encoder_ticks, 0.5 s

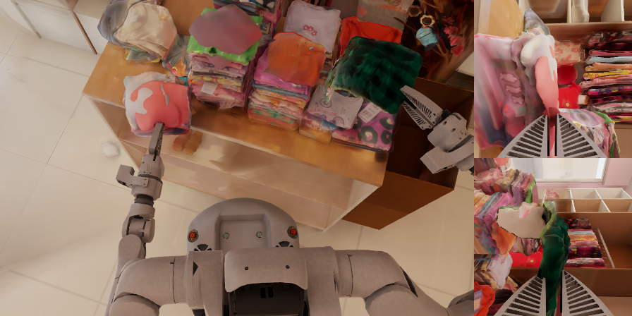R joints -112 -49 54 -94 -18 64 14, 447 -403 439, 82 57 -3, 3 2 100, 18. L joints 110 22 -4 -112 -109 4 -13, 499 276 164, 99 -14 -8, 8 -2 100, 9. Camera -49 48 1365, 34 -1 -94, -4 -100 0
772,1494,2666,980,1844,2772,2211,18,3295,2293,1998,771,809,2090,1905,9

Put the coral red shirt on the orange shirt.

772,1494,2666,980,1844,2772,2211,0,3332,2293,1969,681,793,2086,1939,0
